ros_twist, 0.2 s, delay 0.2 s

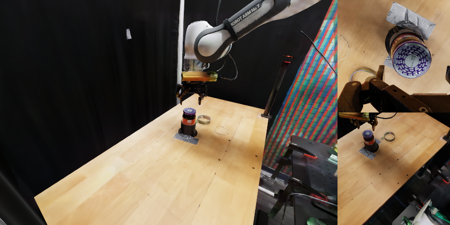R 669 108 169, 0 -1 -100, 77 64 -1, 88. Camera 363 662 460, 55 -69 -48, -78 -63 1

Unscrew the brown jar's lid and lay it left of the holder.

twist: {linear: {x: 0.000, y: 0.000, z: 0.000}, angular: {x: 0.00, y: 0.00, z: 0.00}}
gripper: {position: 0.088}
